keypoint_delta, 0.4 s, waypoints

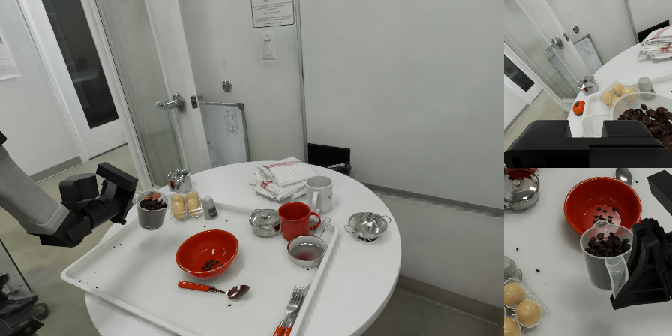R -403 429 726, 17 23 96, 83 49 -27, 8. Camera 587, -6 44 89, 99 13 0

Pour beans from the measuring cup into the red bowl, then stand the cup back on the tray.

R486609500530520490521498492
